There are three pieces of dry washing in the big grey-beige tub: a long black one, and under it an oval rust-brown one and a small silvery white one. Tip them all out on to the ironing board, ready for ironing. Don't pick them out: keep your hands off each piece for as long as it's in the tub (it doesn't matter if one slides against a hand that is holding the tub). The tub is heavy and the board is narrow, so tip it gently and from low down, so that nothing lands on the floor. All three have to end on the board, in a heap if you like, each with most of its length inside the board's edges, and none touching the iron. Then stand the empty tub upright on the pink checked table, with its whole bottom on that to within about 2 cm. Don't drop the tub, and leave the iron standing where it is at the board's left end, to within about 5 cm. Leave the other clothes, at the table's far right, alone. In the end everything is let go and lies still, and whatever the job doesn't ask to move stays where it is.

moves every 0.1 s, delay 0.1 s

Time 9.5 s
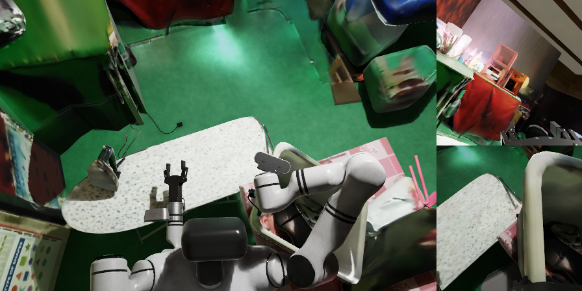C569 R537774311508599515593498464009e579673305 L462802351498493600586449498065e435771245

R498500501500500500493
R498500501500500501493
R498500501
R498500501
R498500501
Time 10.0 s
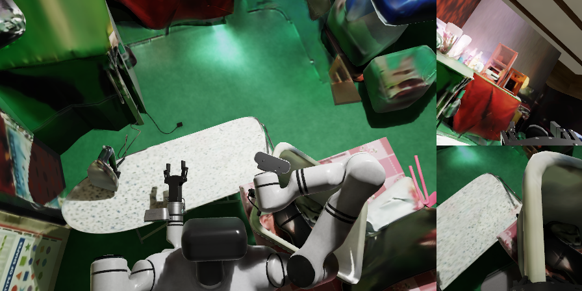C569 R537774311508599514593498464009e579674305 L462802351498493600586449498065e435771245

R498500501
R500500500
hold
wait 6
R498493502500500502493
R496487503501500504493
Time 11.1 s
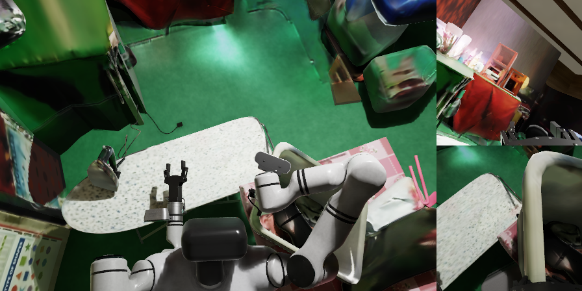C569 R537774311507599514593498464009e581673304 L462802351498493600586449498065e435771245

R493477507503501509493
R492472510504500512493
R494468512505501514493
R495467513505502515493
R495467515505503517493
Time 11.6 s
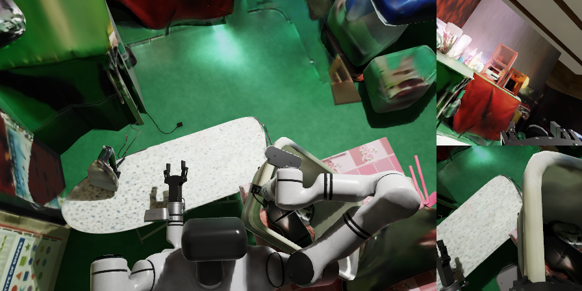C569 R535763313490598516593515466009e593670291 L462802351498493600586449498065e435771245

R495468516505503517493
R497470516505503517493
R498472516505503517493
R500476517505504516492
R500478517505505516492
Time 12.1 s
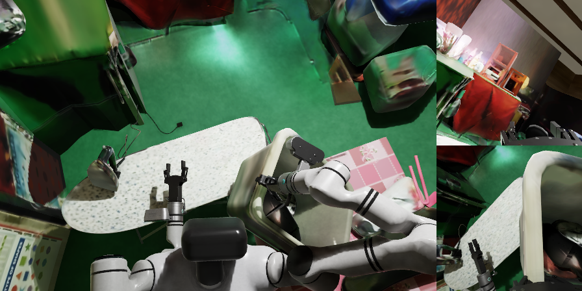C569 R535751317465591520586540468009e602665266 L462802351498493600586449498065e435771245

R501481516505505515492
R502483515504505513492
R500481517504504512491
R497477519504503511491
R493472521504502510491
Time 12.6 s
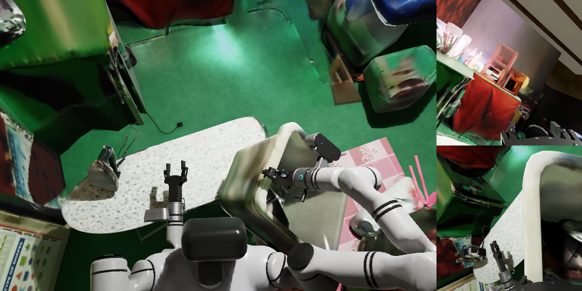C569 R536744321447581525575558468010e598661255 L462802351498493600586449498065e435771245

R490469521503502509492
R487467522503501507492
R485466521503500506493
R486469519503499504493
R485470518502500503493
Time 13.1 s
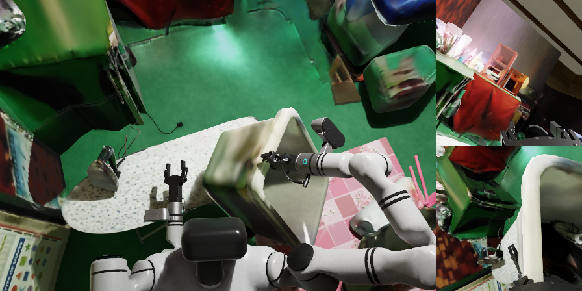C569 R533733329440575527568566467009e600662258 L462802351498493600586449498065e435771245

R486474515503499502493
R488479511503499502493
R492485508503500502493
R493488505503500502493
R494489505503500502493
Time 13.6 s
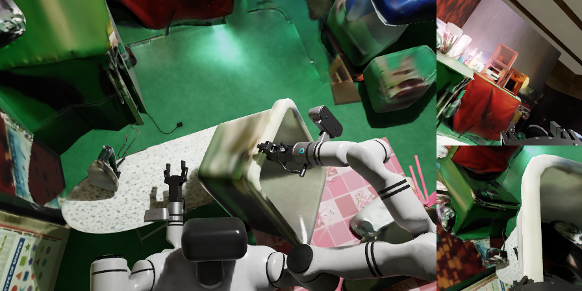C569 R530727333440575527567566467009e602665263 L462802351498493600586449498065e435771245

R494489505503500502493
R494489506503500502493
R494489506503500502493
R495491505
R497494503
R498496501
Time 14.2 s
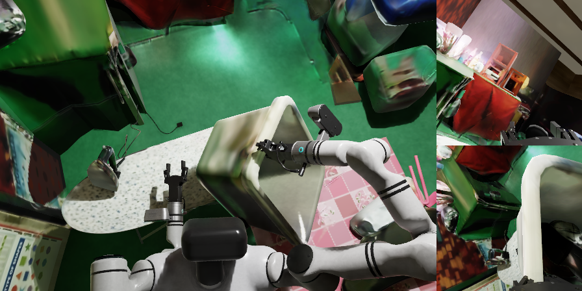C569 R529725334439574528567567468009e602665263 L462802351498493600586449498065e435771245

R499498501
hold
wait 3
R491491505 L503502498
R482482509 L506504497499502500500
R474476510 L508505497499504500500
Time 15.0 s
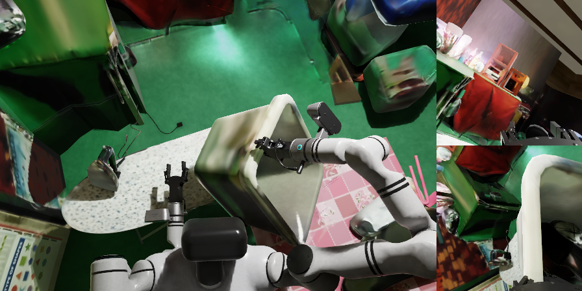C569 R527722336439574529566567467009e602665266 L463803350499493600586448498065e434771246

R473476511 L508506496499504500500
R479483508 L507505496499504501500
R479483508 L509504496499504500500
R478480510500500500493 L510505495499504500500
R479481510 L510505495499504500500
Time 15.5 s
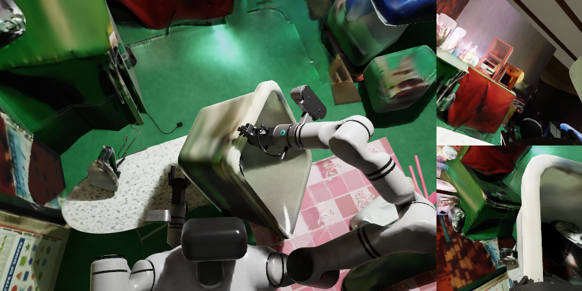C569 R515711340439574528566568467009e599667279 L467805348505495600585448493065e433771246

R478481511 L510505495499505500500e495500506
R477482512 L512505495499505500500e494500506
R479484510 L509503497500504501500
R476483509 L510501496500504500500
R474482511 L512500496500504500500
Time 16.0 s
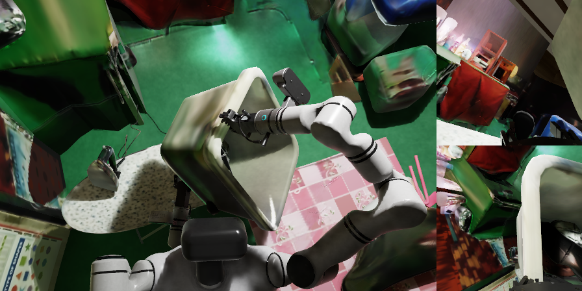C569 R505702344438573528565568467009e591666290 L473807346512496599585448488065e432771248

R477485510502500500493 L511500497500504500500
R475486511 L511497498501504499500
R473487513 L511494499501503499500
R470486514 L511493499501503499500
R468492514501501500493 L511490501502502499500
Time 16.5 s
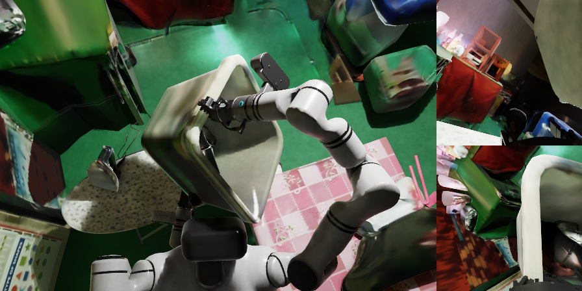C569 R490693349437572529564569467009e575663298 L479805345518495598583447482065e432771248

R467498515 L510486503503501499500
R467500517501501500493 L510483504503501498500
R471505519502500501493 L506481507503500499500
R474513519 L503480510
R485523522502501502493 L495482518502500502500
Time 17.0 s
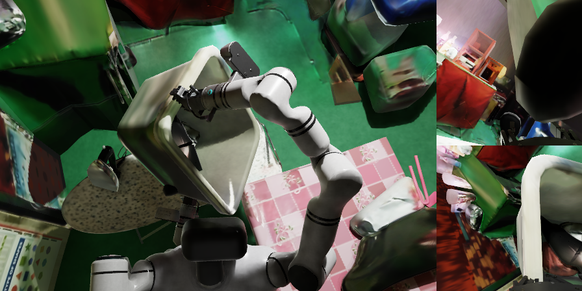C569 R474692355436571529563570467009e560664303 L483797348520490598582447478065e431771249

R494529524503501503493 L489485524501500504500
R501521520502502503493 L489490519501500503500
R509518520502502505493 L487497519501501504500
R513519521503501509493 L481504525501500508500
R516517520503502507493 L482504522502500507500
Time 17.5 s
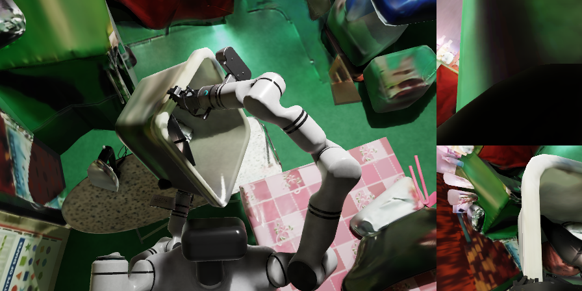C569 R470704362433568530560574469009e563670308 L479792356521489597584452477065e426770253

R520517517503501508492 L485504520504500509500
R523520515504500511493 L481507523505500512500
R527522518503502512493 L479507525504499512500
R527524517502502512493e536540499 L481505522504500512500
R527526516502501512493e532546498 L481503521504500512500
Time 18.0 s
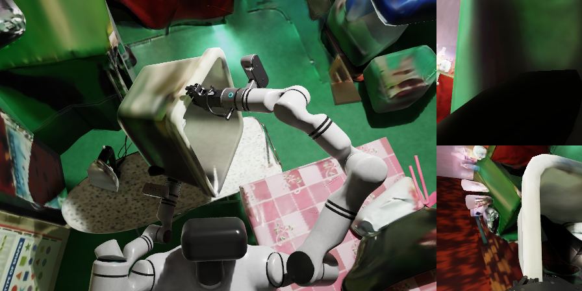C569 R480713371420550533542586472009e583684309 L469800368523492597593472476065e424768262

R520522512501501508493 L486500515503500508500
R519523511500501508493 L487499514503500507500
R519527510501500510493 L486500516504500509500
R517525509499501508492 L486498514504499507500
R517526508499501508492 L488495513504499507500
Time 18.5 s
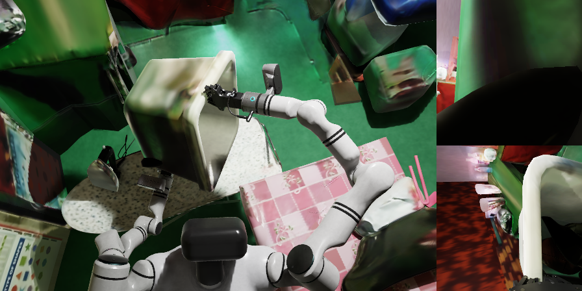C569 R490722378412533535525593473009e593704308 L462806375526496597596490474065e423767269

R517527506501499510492 L488495514504500509500
R515528504499500507492 L489495511503500508500
R513529502498500506492 L491495511503500507500
R514531501500498507492 L491493512504500509500
R518537503498499509492 L491494513504501510500
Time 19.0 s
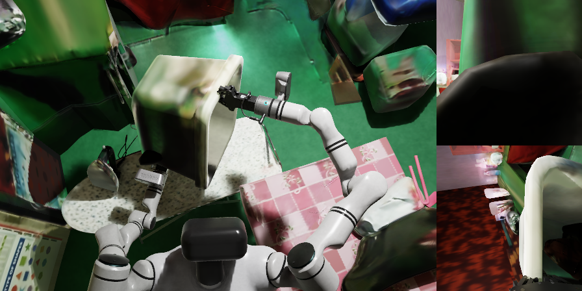C569 R498732384409519537510596474010e595721306 L457809380526501596596505474065e423765273

R509527498498498505492 L494492509504501506500
R506525494498497504491 L497490508504501505500
R507526492499496505492 L498490508504501506500
R509532491498497505492 L497490507504501508500
R508531488498496503492 L497488506505501508500
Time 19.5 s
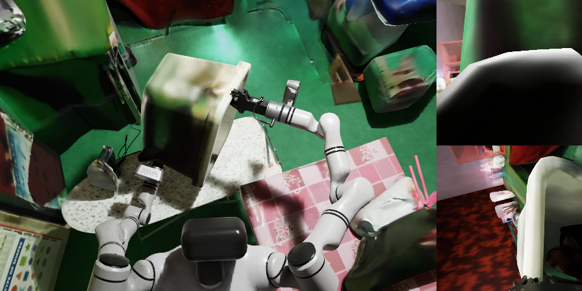C569 R507743388408508538497596472010e590733304 L453813383527506596594520472065e423764276

R506529484499495502492 L497485504506502507500
R503528482499495501491 L497484503506502507500
R500525479500495501491 L497481502506502506500
R500525478500494500490 L498480500507502506500
R498524476499494500490 L496477499507502506500
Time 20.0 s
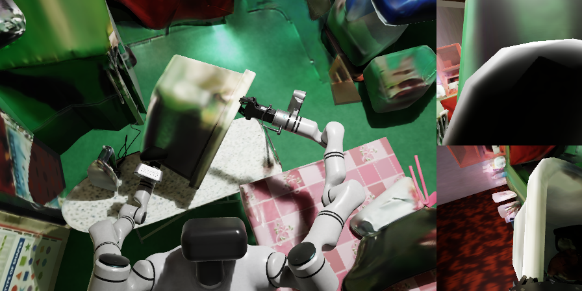C569 R514753386407502538491595472012e587738304 L450813383528509596589534471065e418763275

R495521476499494500490 L496476498507502506500
R493520474500494500490 L494473498507502506500
R491521474500494500490 L493474497507502506500
R488518474500493500490 L491472496508501505500
R486516474500493500490 L491473494507501505500
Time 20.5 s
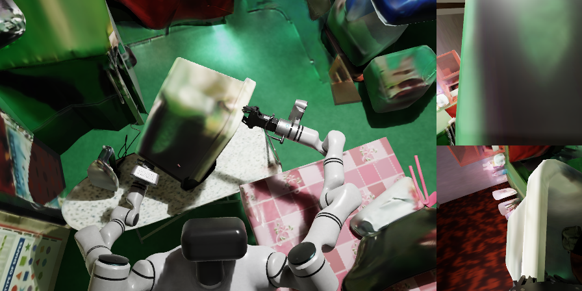C569 R515758381407498536487595472015e585742302 L444810380528510596583547471065e410760271

R483513475501493501490 L490473493506501504500
R481512476501493501490 L488474493506501504500
R478511477500493501490 L486474492506500504500
R478509477501493501490 L487473492506500503500
R477506478501493502490 L487471492506499502500
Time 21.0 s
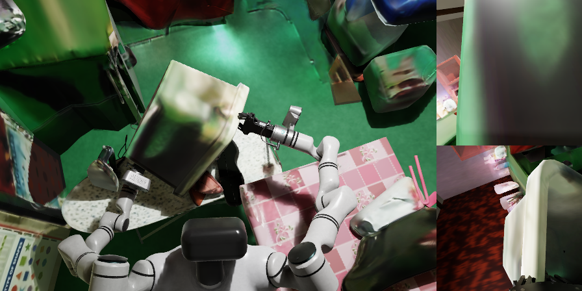C569 R511760376406493533483595472015e583745301 L436804375526510596579555473065e401757263

R477503478501493502490 L487470491506499503500
R478500479501493503490 L488469491505499503500
R478498479502493504490 L489468491505499503500e488492476
R477494479502494504490 L489466491505499502500e490492475
R476491479502494505490 L489466490504499503500
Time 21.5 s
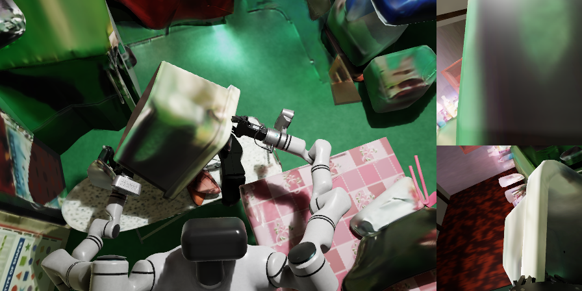C569 R505757373406485530476593473015e580748300 L427796369521509597577560477065e395752253

R477492478502494505490 L490465490504500503500
R476494478502494505490 L489468492504500503500
R480497479502494502490 L495475496504501502500
R482498480502494502490 L497477498504501501500
R482499480502495502490 L497476497504501502500
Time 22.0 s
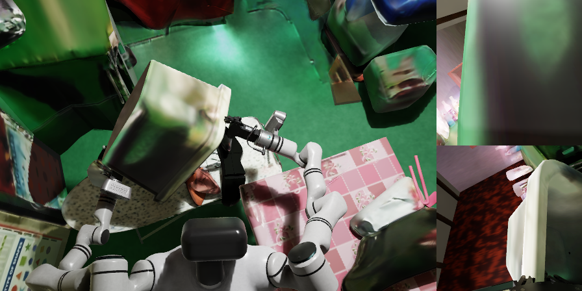C569 R499752370407476529468591474014e578752298 L420787364519510598574564479065e390746245

R481498480502495502490 L496476498504501502500
R484500482502495501490 L500479500505501501500
R486501482502495501490 L502481501504501501500e499498495
R486501482502495501490 L502480500504502501500
R486500481502495501490 L502480500505502501500
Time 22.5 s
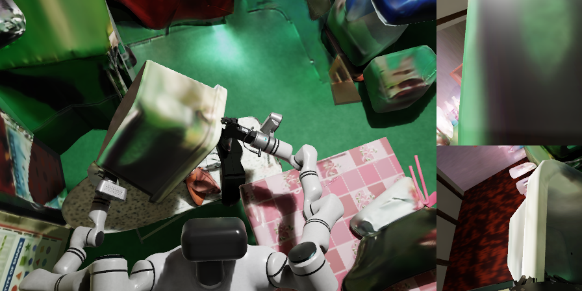C569 R497751369409472529464590474014e576754296 L416784363518511598573565480065e388744242

R486501481502495500490 L502481501505501501500
R487501482502495500490 L503481501505501501500
R488502483502495500490 L504482502504502501500
R488502483502495500490 L504482502504502501500
R488502483502495500490 L504481502504502501500
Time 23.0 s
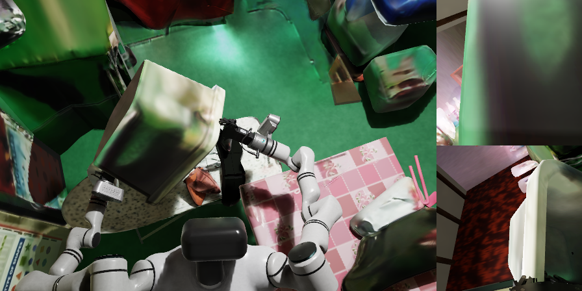C569 R495750368409469529462589474013e575755296 L414782362518511598572567480065e387742241

R488501483502495500490 L504482502505502501500
R488502483502495500490 L505484502504501500500
R489502484502495499490 L506484502504501500500
R489502484502495499490 L507485502504502500500
R489502484502495499490 L507485503505502500500
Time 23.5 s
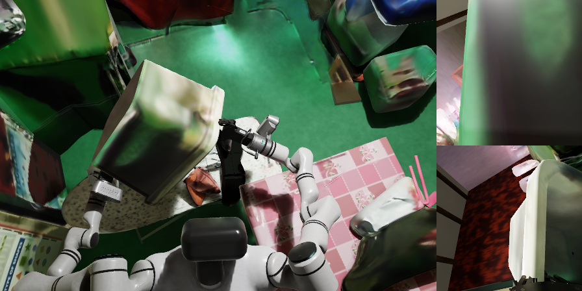C569 R495750368410468530460588475013e574755295 L413781361518511598571568480065e387740240

R489502484502495499490 L507485503505502500500
R490501484502495499490 L507484503505501500500
R490501484502495499490 L507484503504501500500
R490502484502495499490 L507485503504502499500
R490502484502495498490 L507486503504502500500
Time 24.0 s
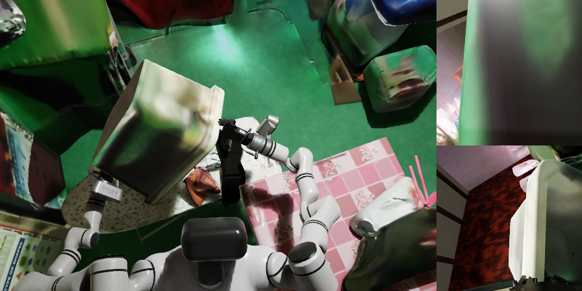C569 R495750368410468530460588475013e574755295 L413781362518511598571567480065e387741240

R489502484502495498490 L507485503505502500500
R489503483502495498490 L507484503505501500500
R490504483502495499490 L507484503505501500500
R490504483502494499490 L507485503504501500500
R489503484502494498490 L506485503504502500500
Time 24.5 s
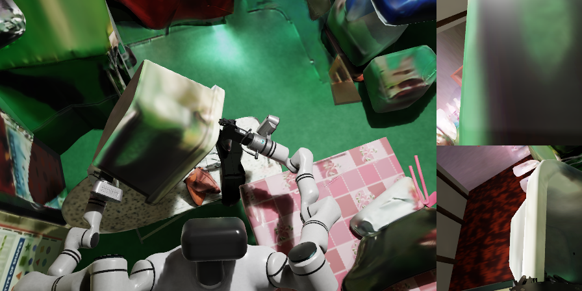C569 R495750368410468530460588475013e575756295 L414781361518511598571568480065e387741240

R488502484502495498490 L506484503504502499500
R488502483502495498490 L506484503505502500500
R489504483502495498490 L507485503505501500500
R490504483502494498490 L507485503505501500500
R490504483502494498490 L507485503504501500500
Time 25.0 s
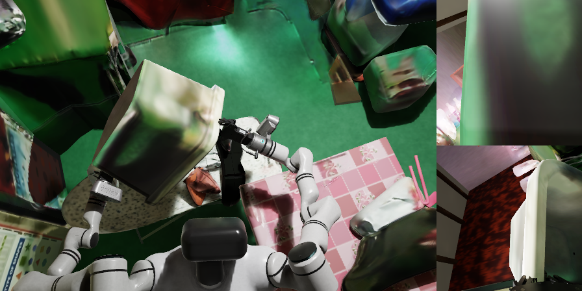C569 R495749368410468530460588475013e575756295 L413781362518511598571567480065e387740240

R489503484502495498490 L506485503504502500500
R488503484502495498490 L506485503504502500500
R489504484502495499490 L506485503505502501500
R490504483501495499490 L507485502505501500500
R489503484502495498490 L506484503505501500500
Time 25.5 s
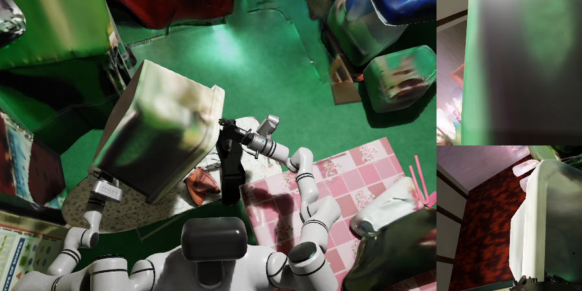C569 R495750368410468530460588475013e574755295 L413781362518511598571567479065e387740240

R489503484502495498490 L506483503505501500500
R489503484502495498490 L506483503505502500500
R489503484502495498490 L506484503504502500500
R490504483502495498490 L507484503504502500500
R490505484502495498490 L507485503504501500500
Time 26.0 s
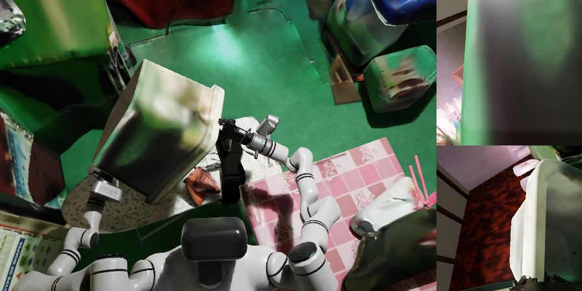C569 R495749368410467530460588475013e574756295 L413781361518511598571567479065e387740240

R490505484502494498490 L507485503505501500500
R489504484502494498490 L506484503505501500500
R488503483502495498490 L506483503505502500500
R489503483502495498490 L506483503505502500500
R490504483502495498490 L507484503505502500500
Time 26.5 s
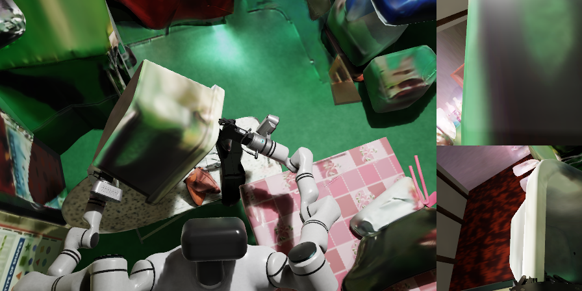C569 R495749368410467530460588475013e574755295 L413781361518511598571567479065e387740240

R490505484502495498490 L507485503505501500500
R489504484502495498490 L506485503505501500500
R489504484502495498490 L506485503504501500500
R489504484502495498490 L506484503504502500500
R489504483502494498490 L506484503504502500500
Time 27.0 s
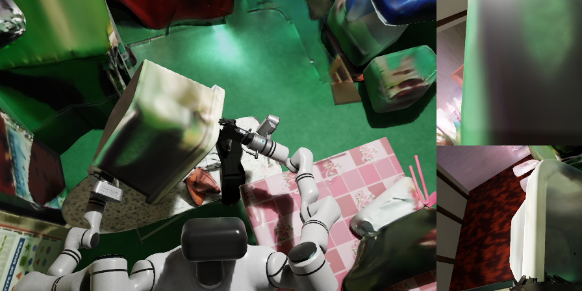C569 R495749368410467530460588475013e574756295 L413781361518511598571567479065e387741240

R489504483502494498490 L506484503505502500500
R489503484502495498490 L506484503505501500500
R489503484502495498490 L507484503505501501500
R489504483502495498490 L507485503504501500500
R490504484502495498490 L507485503504502499500
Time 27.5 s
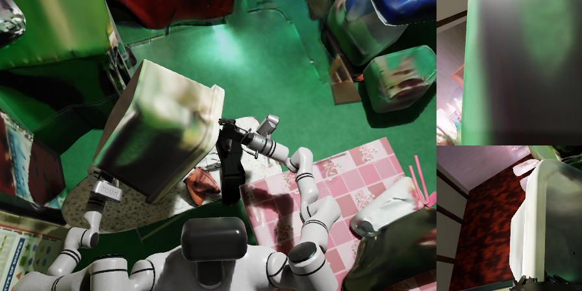C569 R495749368410467530460588475013e574755295 L413781362518511598571568480065e387740240

R489504484502495498490 L507485503504502500500
R489504484502495498490 L507485503505502501500
R489504484502495498490 L507485503505502500500
R489504484502495498490 L507485503505501500500
R489504484502495498490 L507485503505501500500
